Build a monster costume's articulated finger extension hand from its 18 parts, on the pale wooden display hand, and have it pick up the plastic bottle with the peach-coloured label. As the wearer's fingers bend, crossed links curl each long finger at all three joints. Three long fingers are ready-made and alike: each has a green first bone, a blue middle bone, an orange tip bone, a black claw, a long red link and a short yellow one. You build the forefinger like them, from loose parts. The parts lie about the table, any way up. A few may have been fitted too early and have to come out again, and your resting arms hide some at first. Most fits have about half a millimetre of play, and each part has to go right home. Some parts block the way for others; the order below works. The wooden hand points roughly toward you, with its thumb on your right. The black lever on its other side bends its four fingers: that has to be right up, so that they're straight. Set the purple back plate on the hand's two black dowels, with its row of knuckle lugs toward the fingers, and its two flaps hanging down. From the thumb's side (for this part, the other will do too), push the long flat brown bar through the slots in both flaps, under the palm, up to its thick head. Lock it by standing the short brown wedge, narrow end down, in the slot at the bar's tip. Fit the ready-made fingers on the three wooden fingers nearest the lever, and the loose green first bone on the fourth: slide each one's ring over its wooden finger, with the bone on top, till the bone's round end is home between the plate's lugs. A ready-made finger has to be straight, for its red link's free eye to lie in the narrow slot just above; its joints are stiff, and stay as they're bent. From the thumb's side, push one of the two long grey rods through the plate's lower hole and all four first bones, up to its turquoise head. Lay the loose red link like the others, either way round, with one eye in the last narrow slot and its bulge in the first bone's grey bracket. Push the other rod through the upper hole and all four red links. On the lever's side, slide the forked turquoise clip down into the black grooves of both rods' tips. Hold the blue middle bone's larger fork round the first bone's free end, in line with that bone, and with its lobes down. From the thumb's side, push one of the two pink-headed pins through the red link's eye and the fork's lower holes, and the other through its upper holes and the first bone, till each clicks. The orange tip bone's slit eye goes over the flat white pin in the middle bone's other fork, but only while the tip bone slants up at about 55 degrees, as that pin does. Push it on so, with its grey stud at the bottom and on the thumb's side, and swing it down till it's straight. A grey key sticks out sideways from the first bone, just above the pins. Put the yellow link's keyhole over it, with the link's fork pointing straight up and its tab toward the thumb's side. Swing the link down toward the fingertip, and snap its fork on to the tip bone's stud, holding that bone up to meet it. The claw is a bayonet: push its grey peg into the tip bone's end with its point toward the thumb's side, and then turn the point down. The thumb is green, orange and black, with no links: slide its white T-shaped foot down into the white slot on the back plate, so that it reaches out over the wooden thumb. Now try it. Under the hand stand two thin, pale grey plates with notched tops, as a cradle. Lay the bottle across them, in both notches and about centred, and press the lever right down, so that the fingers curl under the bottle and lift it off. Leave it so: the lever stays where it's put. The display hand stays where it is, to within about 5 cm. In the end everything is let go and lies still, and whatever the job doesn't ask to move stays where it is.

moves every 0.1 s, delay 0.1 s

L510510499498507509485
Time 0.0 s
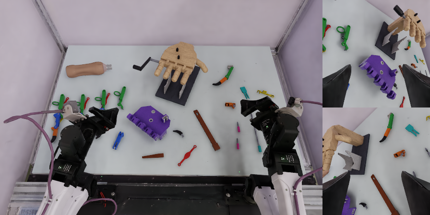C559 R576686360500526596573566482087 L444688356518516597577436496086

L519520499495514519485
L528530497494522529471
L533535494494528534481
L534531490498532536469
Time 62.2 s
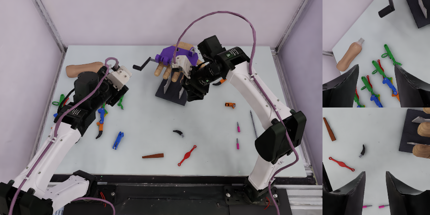C559 R515686368444582507523507597033 L448675377529539587576546454059

R461559463493493476500 L460506446478469470500
R462566465493493473500 L467508448480471472500
R464567464495493471500 L476510454483476477500
R465562463498492471500 L482510460485479480500
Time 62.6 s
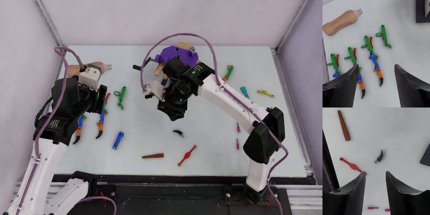C559 R499699354461592496509508599033 L436673364515547587596515476059

R471554461501492473500 L489509472489486487500
R476550459503492474500 L494508483492491492500
R486545462504493476500 L497507490495495496500
R492541467505494478500 L497505494496497498500
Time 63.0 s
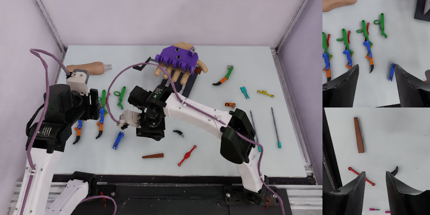C559 R485714340482598494495506600033 L433674356510553584599501488059

R498535475505496480500 L497503496497498499500
R502530481505498483500 L497502496
R506523491504501486500 L498501497
R511518497502503489500 L499501498
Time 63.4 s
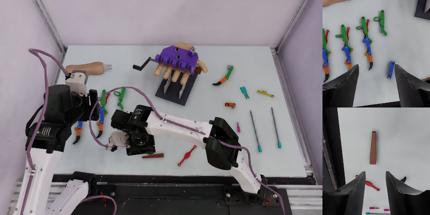C559 R479721330493600497486502599033 L432674355509555583599499490059

R512514502501504491500
R512512503501504492500
R512512503500503492500
R511512502500503492500
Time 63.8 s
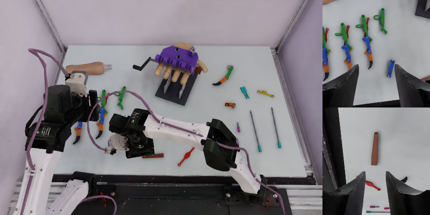C559 R479722329496600499487500599033 L432675355509556582599499490059

R510512501500503493500
R508510501500502494500
R505504501500501497500
R503501500
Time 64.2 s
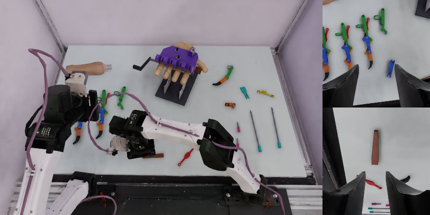C559 R482725330502600499489501599033 L432675355509556583599499490059

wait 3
R500510500499501500500
R499520500499502500500
R499521500
R498526500499503500500
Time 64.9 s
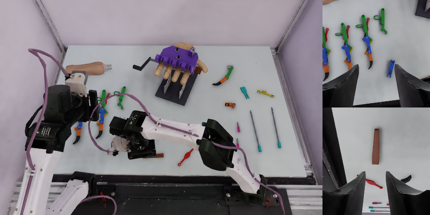C559 R482727329503600499489502599033 L432675355509556583599499490059

R497525501
R496525501
R497520501
R497518501
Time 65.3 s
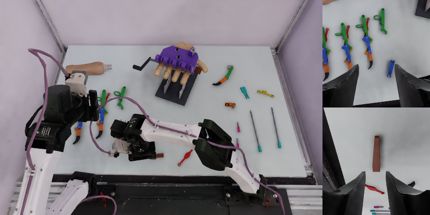C559 R482732329504600498491502600033 L432675355509556583599499490059

R498517500500502501500
R499517500
R499516500
R499516500
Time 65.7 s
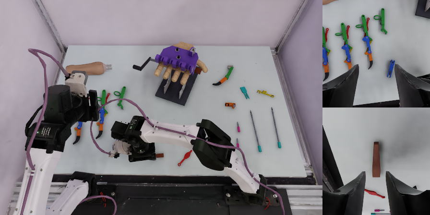C559 R482735329503600499492502600033 L432675355509556583599499490059

R499517500
R500515500
R500513500
R500510500
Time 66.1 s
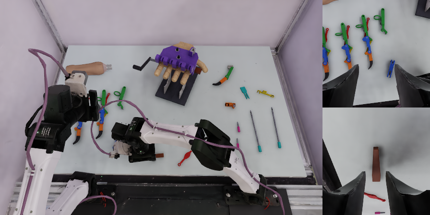C559 R482737330503600499493501600033 L432675355509556583599499490059

R500509500
R501508500
R501508499
R501507499
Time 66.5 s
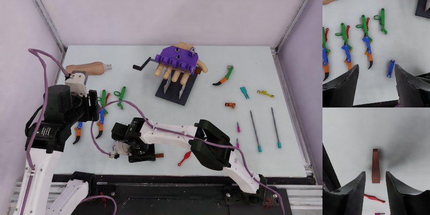C559 R482738330503600499493501600033 L432675355509556583599499490059

R500505500
R499502500
hold
hold
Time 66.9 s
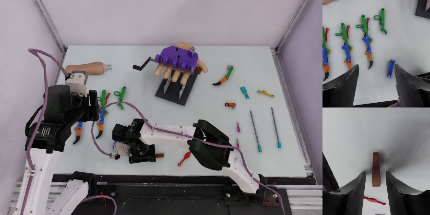C559 R482740330503600499493502600033 L432675355509556583599499490059

hold
R500501500
R501502500
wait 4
R501501500500500500467
